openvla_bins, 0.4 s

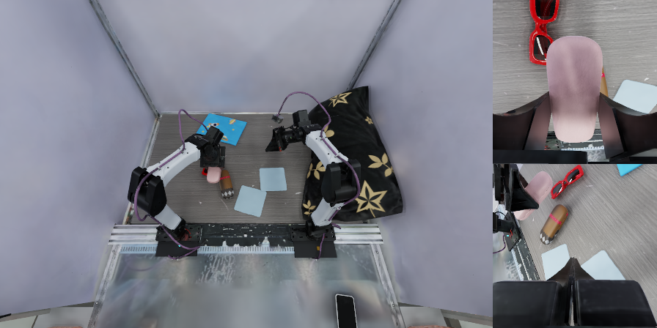R 102 -72 926, -84 11 54, 47 -34 81, 0. L -152 12 957, 6 18 98, 100 1 -6, 62. Camera 954, -1 -50 -87

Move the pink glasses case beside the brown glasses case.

128 128 128 128 128 128 0 101 201 136 136 90 67 136
